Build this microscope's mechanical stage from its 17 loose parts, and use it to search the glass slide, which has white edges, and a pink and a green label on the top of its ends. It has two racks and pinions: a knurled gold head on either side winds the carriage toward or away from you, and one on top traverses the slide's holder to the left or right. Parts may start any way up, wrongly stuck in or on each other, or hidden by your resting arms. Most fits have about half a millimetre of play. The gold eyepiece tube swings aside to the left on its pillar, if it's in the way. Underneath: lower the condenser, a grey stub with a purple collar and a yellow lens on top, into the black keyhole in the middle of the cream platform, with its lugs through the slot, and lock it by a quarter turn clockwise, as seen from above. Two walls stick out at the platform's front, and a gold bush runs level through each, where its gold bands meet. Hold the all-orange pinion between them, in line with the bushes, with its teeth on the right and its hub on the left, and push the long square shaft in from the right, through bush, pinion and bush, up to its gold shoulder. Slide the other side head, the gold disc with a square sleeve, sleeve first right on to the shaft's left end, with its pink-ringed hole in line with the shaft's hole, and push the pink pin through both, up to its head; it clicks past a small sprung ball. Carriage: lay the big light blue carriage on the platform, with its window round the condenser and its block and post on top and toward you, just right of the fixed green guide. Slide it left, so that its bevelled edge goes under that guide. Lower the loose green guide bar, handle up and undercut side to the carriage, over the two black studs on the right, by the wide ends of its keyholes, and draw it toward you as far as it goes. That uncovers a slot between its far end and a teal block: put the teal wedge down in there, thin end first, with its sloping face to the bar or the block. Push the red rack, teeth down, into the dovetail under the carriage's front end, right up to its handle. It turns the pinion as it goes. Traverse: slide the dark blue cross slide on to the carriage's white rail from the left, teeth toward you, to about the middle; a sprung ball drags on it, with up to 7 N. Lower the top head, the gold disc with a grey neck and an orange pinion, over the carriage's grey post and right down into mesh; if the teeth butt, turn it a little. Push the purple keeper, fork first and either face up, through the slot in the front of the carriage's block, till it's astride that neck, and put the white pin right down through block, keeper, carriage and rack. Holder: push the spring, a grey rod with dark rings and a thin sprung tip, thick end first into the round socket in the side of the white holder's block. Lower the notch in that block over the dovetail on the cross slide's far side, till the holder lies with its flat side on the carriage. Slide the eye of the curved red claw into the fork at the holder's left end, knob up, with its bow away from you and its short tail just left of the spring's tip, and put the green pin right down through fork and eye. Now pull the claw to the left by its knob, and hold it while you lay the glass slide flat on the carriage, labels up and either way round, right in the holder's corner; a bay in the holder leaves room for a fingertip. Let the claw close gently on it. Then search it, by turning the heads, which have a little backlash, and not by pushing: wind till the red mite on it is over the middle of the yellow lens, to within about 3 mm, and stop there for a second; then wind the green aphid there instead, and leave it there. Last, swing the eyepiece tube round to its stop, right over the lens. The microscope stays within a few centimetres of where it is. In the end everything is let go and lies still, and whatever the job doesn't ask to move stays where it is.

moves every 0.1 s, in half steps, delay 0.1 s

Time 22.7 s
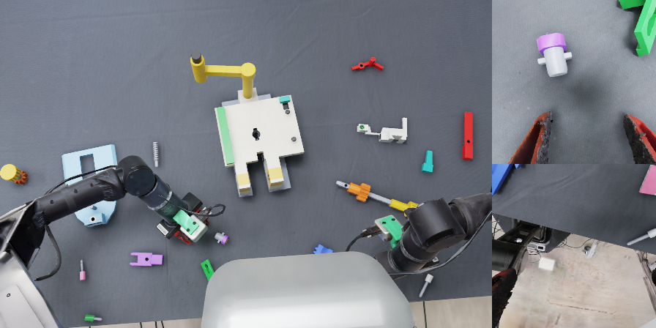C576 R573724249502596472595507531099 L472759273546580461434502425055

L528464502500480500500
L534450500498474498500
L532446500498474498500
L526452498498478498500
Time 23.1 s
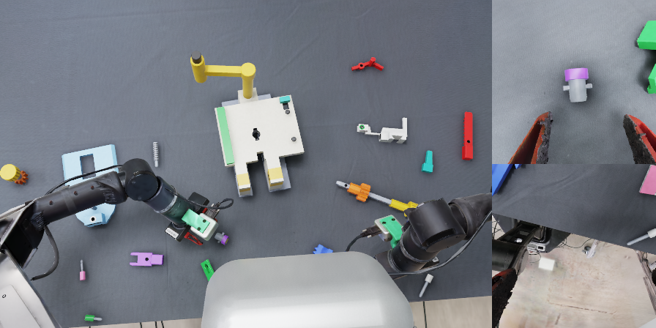C576 R573724249502596472595507531099 L479752272552579467446500416055

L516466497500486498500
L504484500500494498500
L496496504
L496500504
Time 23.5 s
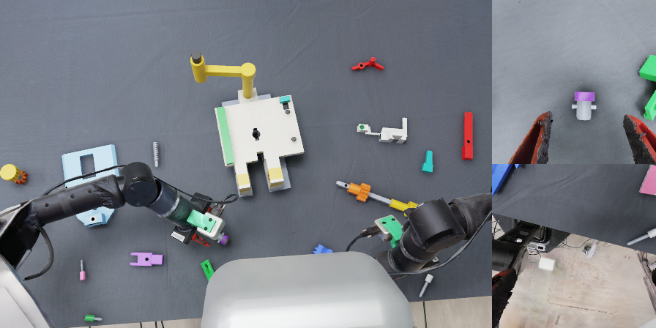C576 R573724249502596472595507531099 L482746272556578471453500412055

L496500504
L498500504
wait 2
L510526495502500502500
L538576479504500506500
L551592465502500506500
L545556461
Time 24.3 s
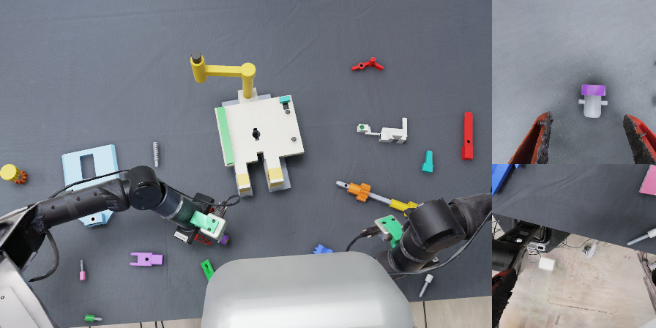C576 R573724249502596472595507531099 L484754272553581475454502411055

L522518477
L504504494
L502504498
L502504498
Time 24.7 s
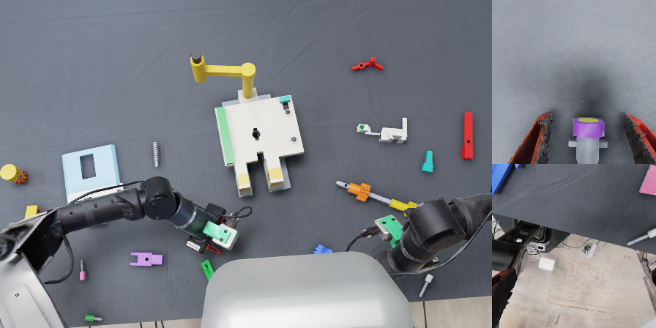C576 R573724249502596472595507531099 L489758268554580472453501412055

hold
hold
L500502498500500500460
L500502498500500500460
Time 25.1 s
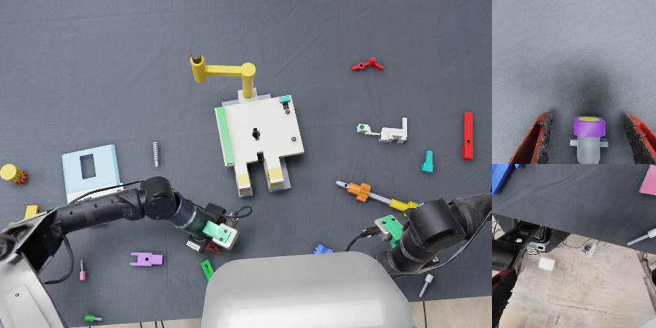C576 R573724249502596472595507531099 L489759268553580473453501412048

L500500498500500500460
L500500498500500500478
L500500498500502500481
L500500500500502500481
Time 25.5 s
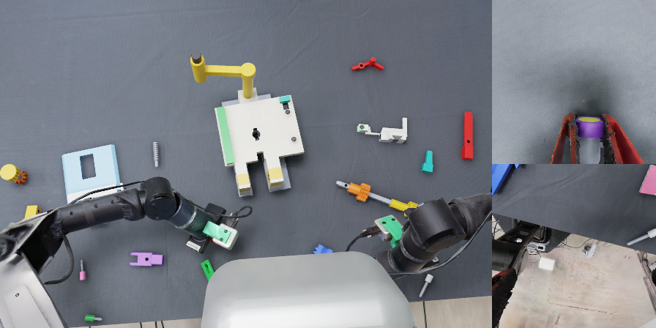C576 R573724249502596472595507531099 L489759268553580473453501412021

L500500500500500500481
L498488500
L498476500
L500468500
L496464506
L496462506
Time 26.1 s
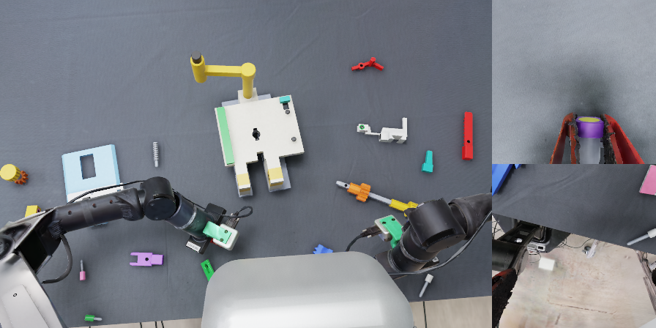C576 R573724249502596472595507531099 L489756268554580473454501411021

L496470506
L498482504
L498492502
L498494500
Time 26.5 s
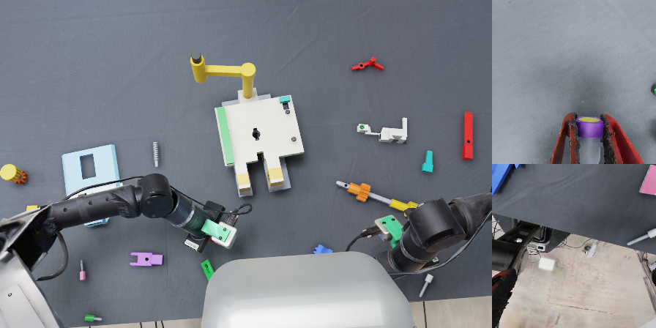C576 R573724249502596472595507531099 L489752268554580473454502411021

L498494500
L498494500
L500494500
L500496500
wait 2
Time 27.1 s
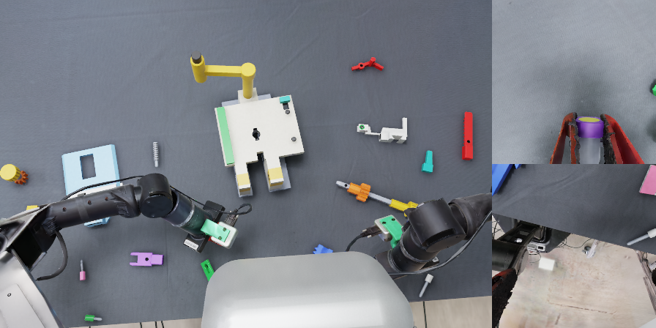C576 R573724249502596472595507531099 L488751268553580473453502412021

hold
L502500502
L506498506504494500490
L511494511508488501490
L519488515514484497490
L525482518517480493490
L531472518517476489490
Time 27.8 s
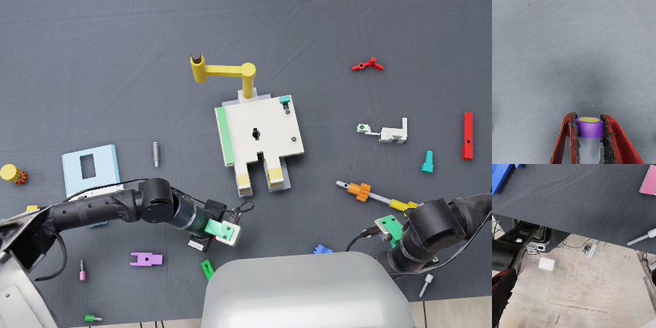C576 R573724249502596472595507531099 L491749271556581483463507407021

L537462515517474485490
L541452509517474481490
L544442503516476475490
L544434495512480471490
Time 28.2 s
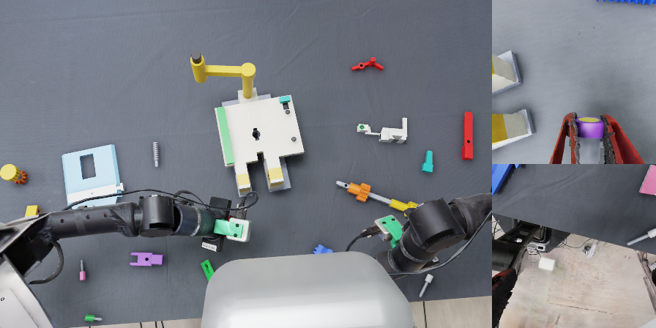C576 R573724249502596472595507531099 L499741275566575505484521404021

L543430489508484468490
L539428485506486468490
L533432480506490472490
L528442478504494476490
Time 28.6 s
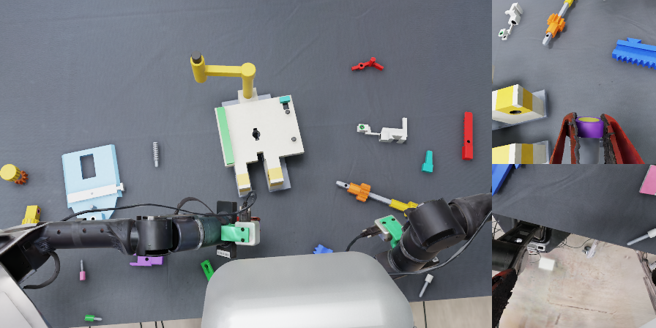C576 R573724249502596472595507531099 L508726273579559518501527404021

L521454481501496480490
L511474487501498488490
L505490492
L502498496
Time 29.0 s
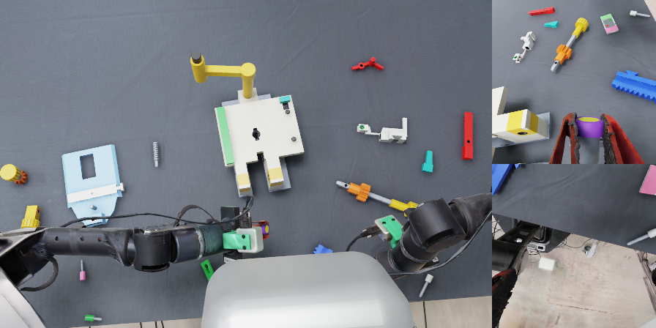C576 R573724249502596472595507531099 L511718271584550521507528404021

hold
hold
hold
R498500496498502502500
R491498481490508503500
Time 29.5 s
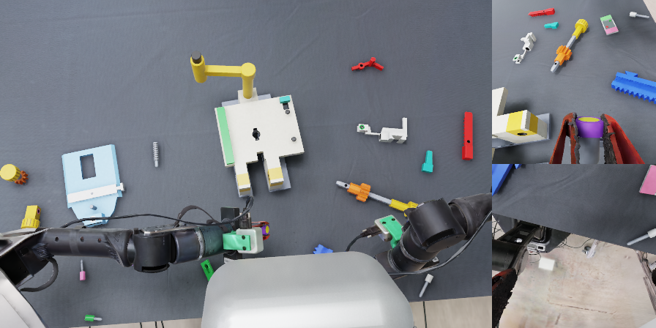C576 R573724249502596472595507531099 L511718270584550521507528404021

R481496461477514506500
R470490442465524510500
R461482431455534511500
R451472428447540510500
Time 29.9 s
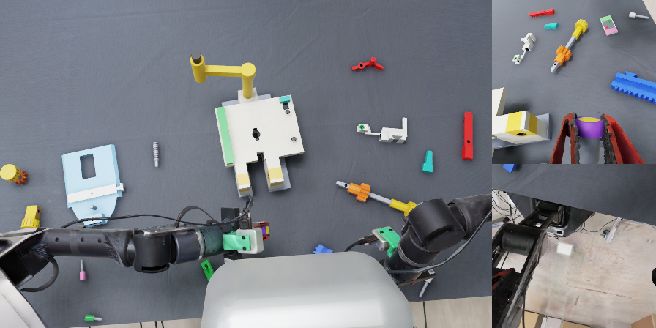C576 R568722240492589456597517517099 L511718270584550521507528404021

R440460434441548510500
R430448445435556510500
R424438463429562507500
R421434488428568503500
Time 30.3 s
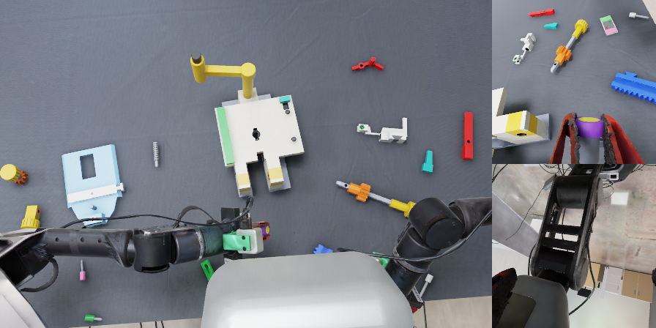C576 R555712227465561429594523474099 L511718270584550521507528404021

R421438517426572499500
R425446545424574495500
R433462572425576489500
R445482592427574485500
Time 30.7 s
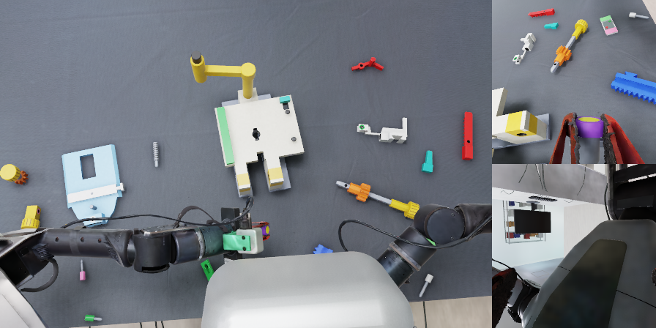C576 R538699232428523434567494426099 L511718270584550521507528404021

R463504606431572483500
R478524611435568481500
R495540606439562480500
R507552595445556480500
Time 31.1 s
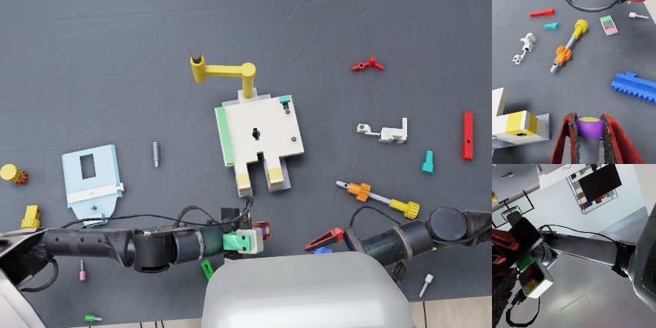C576 R531700253405508469522449417099 L511718270584550521507528404021

R515556579453548483500
R520554564461538485500
R519544545471528488500
R514528527483518491500
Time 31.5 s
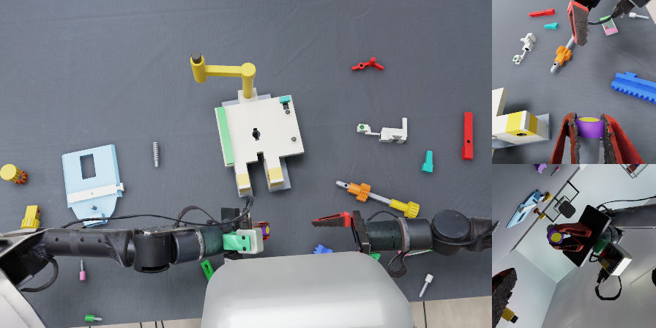C576 R533709267401513496492425435099 L511718270584550521507528404021

R507514511492508495500
R504506504
R502504502
R502504502
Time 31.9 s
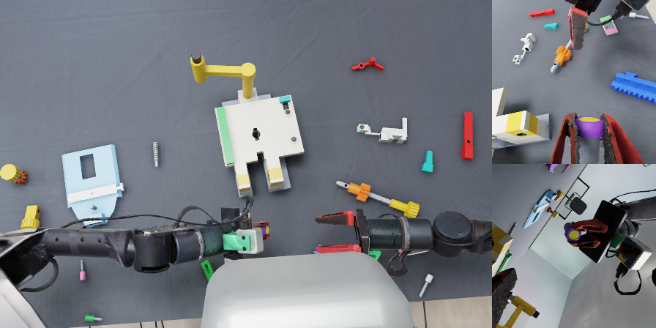C576 R535711270401516501487421440099 L511718270584550521507528404021

R502504502
R502504502
R502502502
hold
R498498506
R487490517496508500500
R474480530492514501500
R460470533486516501500
R450468529482516499500
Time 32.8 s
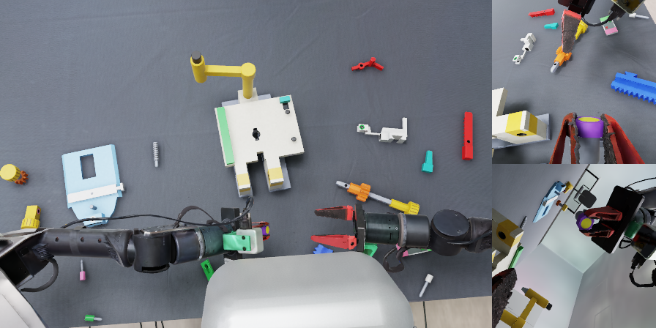C576 R532711276402518511479418447099 L511718270584550521507528404021

R446474520478514492500
R449484507477510488500
R455494491477506482500
R462502475477500478500
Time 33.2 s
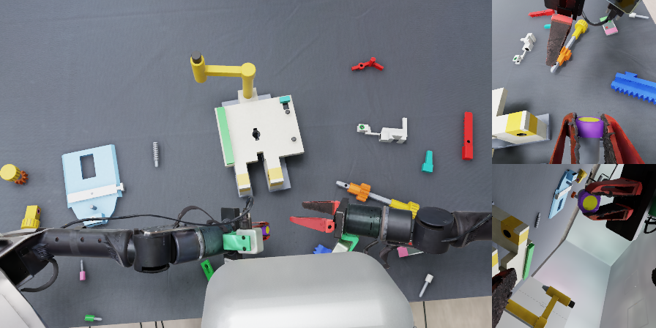C576 R524710280407531517464413465099 L511718270584550521507528404021

R469504462482492477500
R477506458485490479500
R485504461489490483500
R490500471495492490500
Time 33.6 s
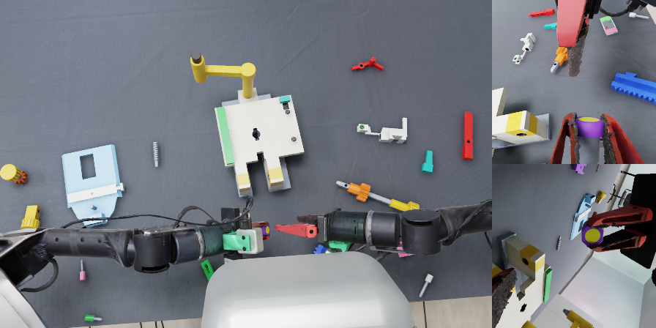C576 R521713273413548509451416475099 L511718270584550521507528404021

R493494485498496496500
R496492494
R496492494
R496494494
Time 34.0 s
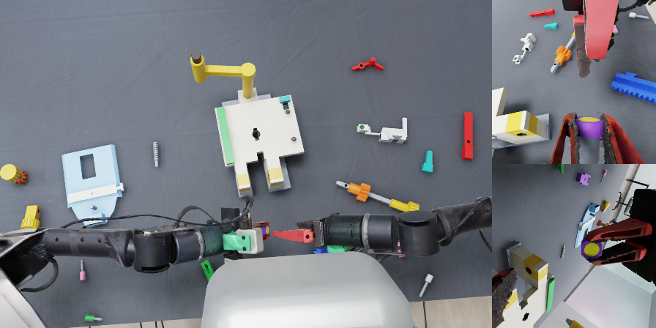C576 R520713272414550508450417475099 L511718270584550521507528404021

R496494496
R498496498
R498496498
hold
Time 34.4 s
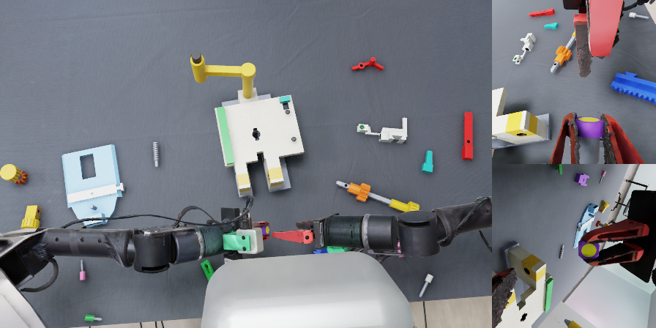C576 R520713271414550507450417474099 L511718270584550521507528404021

hold
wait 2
R478512502498496502500
R437530506496492502500
R421536505496490504500
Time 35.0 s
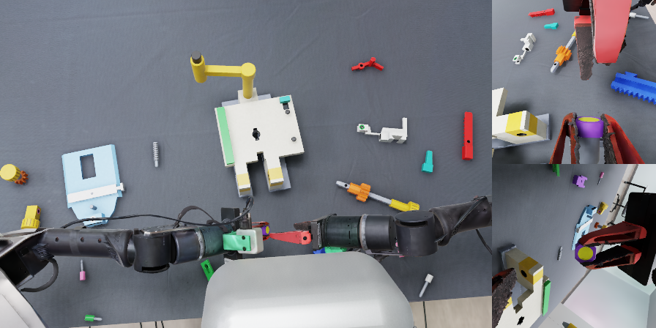C576 R517714272413550506451417474099 L511718270584550521507528404021

R448520494498492504500
R482508497
R500504502
R500504504
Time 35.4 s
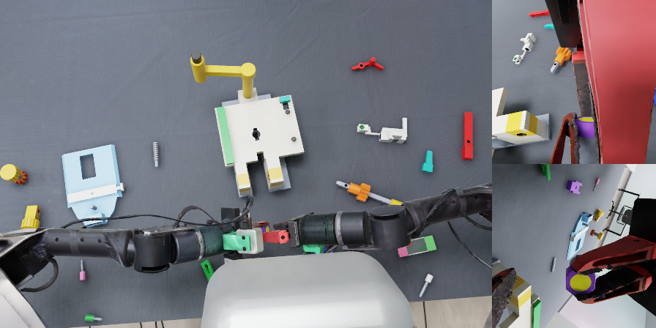C576 R509717271412548501453416474099 L511718270584550521507528404021

R502504504
R502504504
R500504502
hold
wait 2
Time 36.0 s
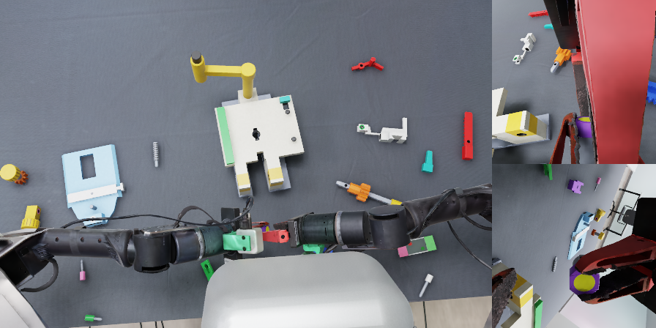C576 R509717271413548501453416474099 L511718270584549521507528404021

R500500502500500500460
R500500500500500500460
R500500500500500500460
R500500500500500500460
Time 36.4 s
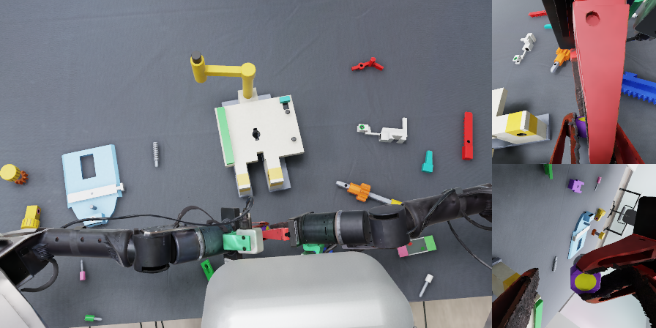C576 R509717272413548502453416474053 L511718270584549521507528404021

R500500500500500500460
R500500500500500500463
R500500498500500500479
R500498500500500500481
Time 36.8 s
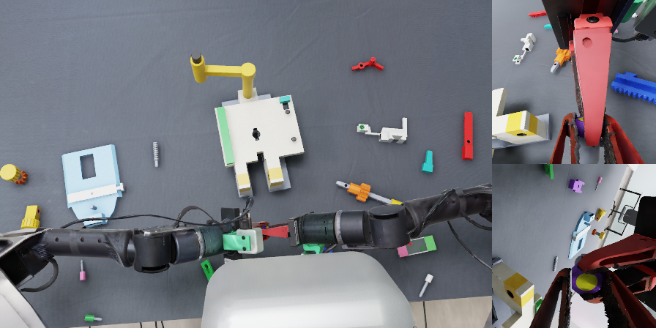C576 R509717272413549502453416474020 L511718270584549521507528404021

R500498500500500500481
R500498500500500500481
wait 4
L500500500500500500536
L500500500500500500536
L500500500500500500529
L500500500500500500509
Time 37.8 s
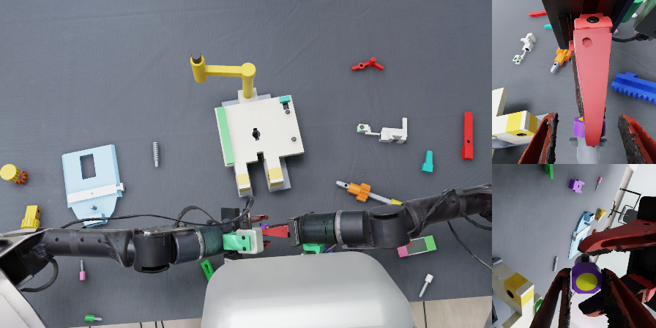C576 R509717272413549502453416474020 L511718270584549521507528404051

hold
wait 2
L490494499
L480488497
L472484496
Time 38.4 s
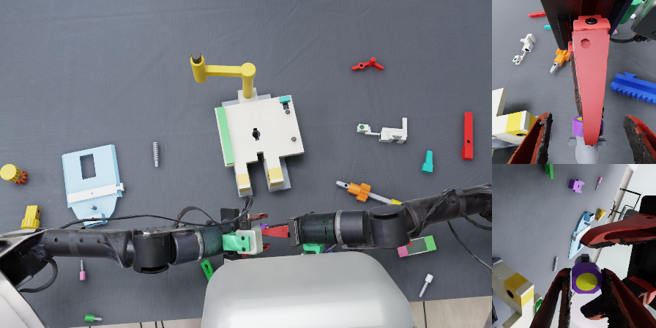C576 R509717272413549502453416474020 L511717270585549521507527404055

L468482500
L468482500
L478488502
L484484503
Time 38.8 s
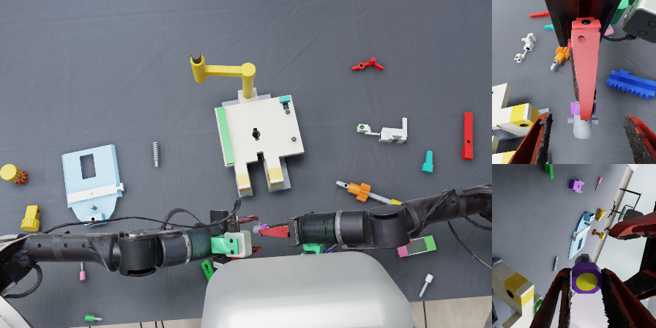C576 R509717272413549502453416474020 L506714268585549521508527404055

L486476501
L484470501
L488478503
L492476505
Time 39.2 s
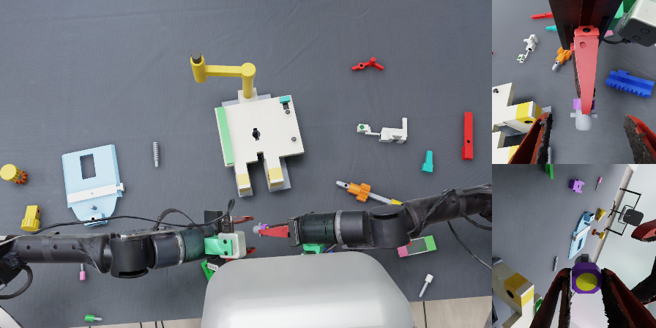C576 R509717272413549502453416474020 L503711268584549521507527404055

L496472506
L498466506
L498474506
L496488504
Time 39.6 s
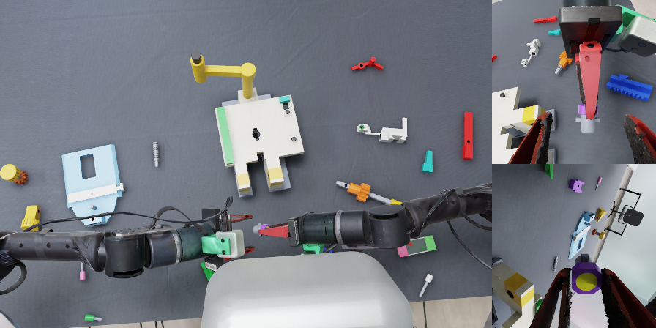C576 R509717272413549502453416474020 L503706268585549521507528404055

L496498504
L496500504
hold
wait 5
R510496501
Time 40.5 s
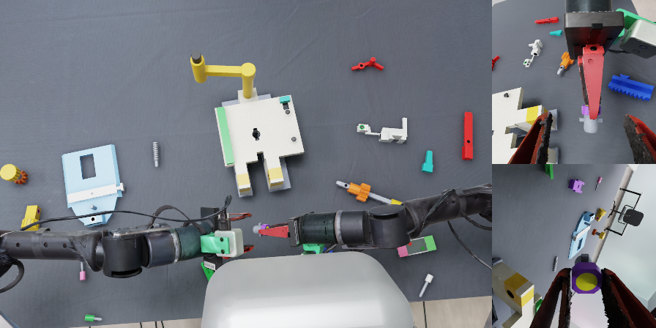C576 R509717272413549502453416474020 L503705268585549521507528404055

R536486502500498498490
R566468507500496496490
R586452510
R585444512
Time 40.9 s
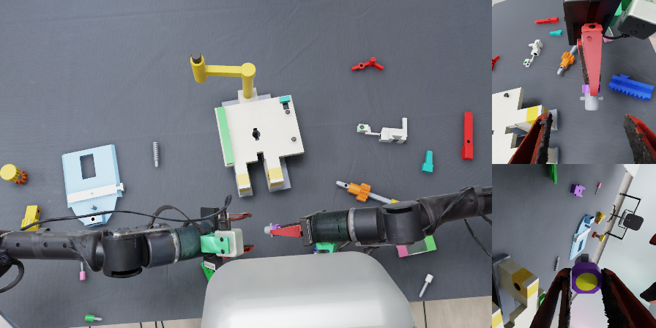C576 R517714272413550499452416473020 L503705268585549521507528404055

R574446509502506502490
R548460507502506504490
R524482504
R506494498
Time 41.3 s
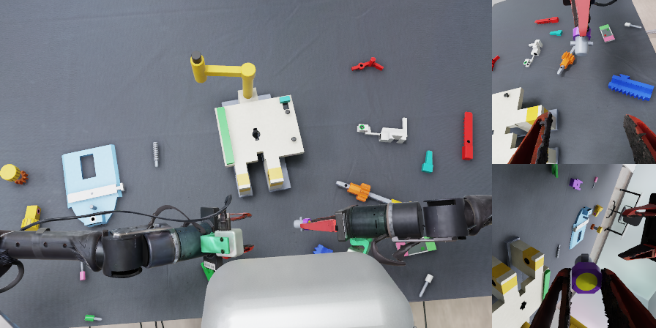C576 R529705273413549501452416474020 L503705268585549521507528404055

R500498496
R498498496
R498498496
R498498496
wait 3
R498498502
R496496506506498500490
R493494514512496503490
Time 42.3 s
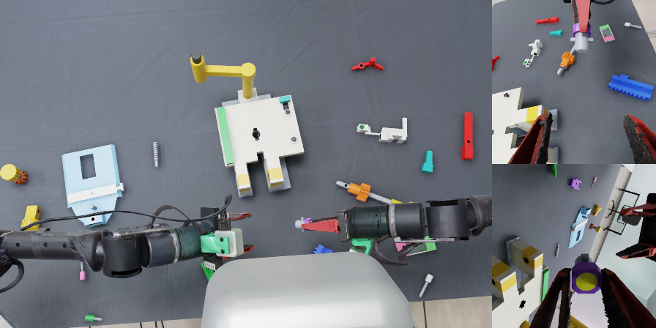C576 R529705273413549501453416473020 L503705268585549521507528404055

R487490521520494507490
R484486531526494508490
R481484537532492508490
R475478540537490511490
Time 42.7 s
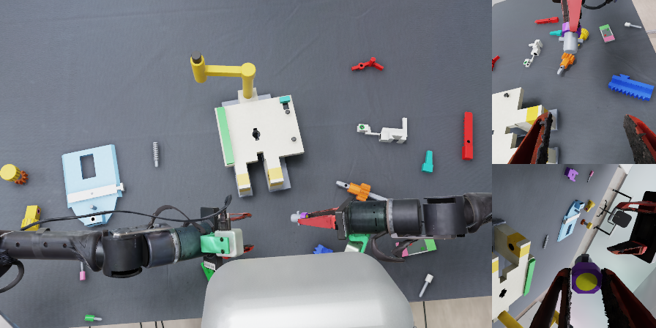C576 R526702276410544503459419458020 L503705268585549521507528404055

R473474544543490513490
R471470544547488513490
R469468544553486514490
R465464544559486516490
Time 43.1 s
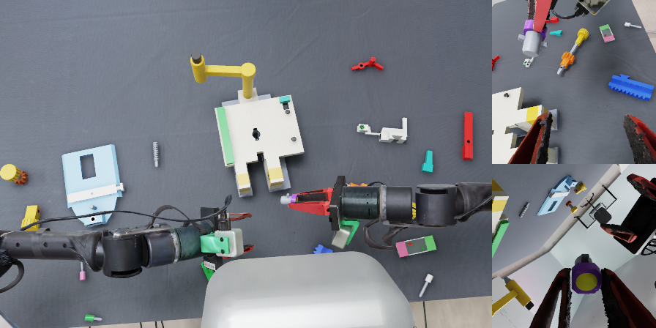C576 R520695285405532508473438427020 L503705268585549521507528404055

R465462542563484516490
R463460536567484515490
R464458534571484515490
R462456525577482515490
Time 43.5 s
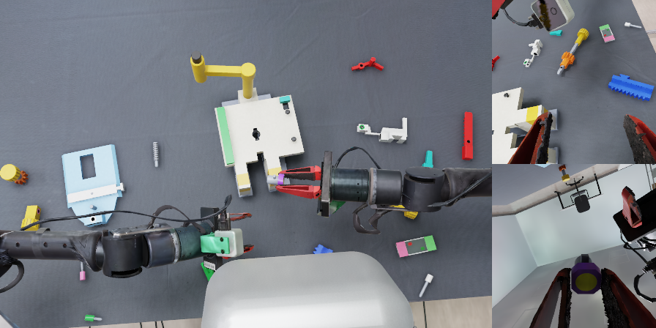C576 R514687291402518508487472405020 L503705268585549521507528404055

R462460521579482516490
R461462513583480516490
R461466507585480516490
R462472499587480516490
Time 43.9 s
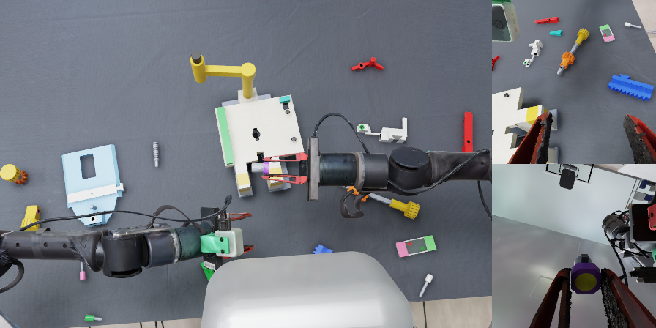C576 R507679293400504500501531405020 L503705268585549521507528404055

R464480494589478516490
R465488490591478516490
R467496488593478518490
R467504482593474518490
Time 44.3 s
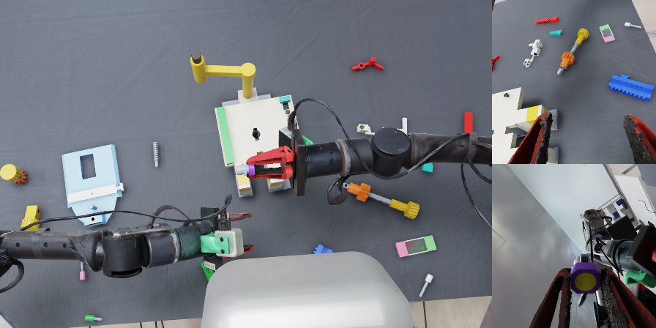C576 R500675290401496483506584446020 L503705268585549521507528404055

R469516482593474516490
R471526484595474517490
R475536486593470516490
R479544490591468516490
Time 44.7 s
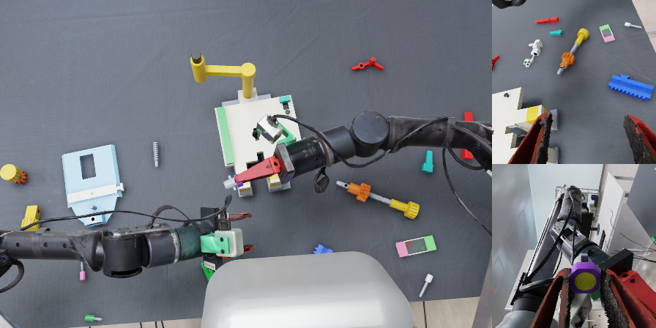C576 R495680285408505460495597523020 L503705268585549521507528404055

R478552494589466516490
R482560501587464514490
R485564509585462514490
R489566517583462512490
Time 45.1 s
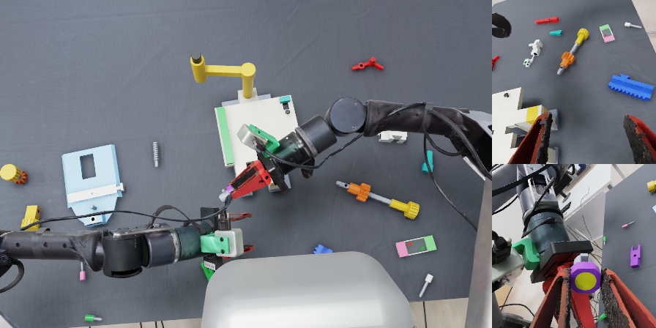C576 R494691283418523448475568569020 L503705268585549521507528404055

R490568523580460510490
R494566532576456507490
R497566540572456505490
R499562546568456501490
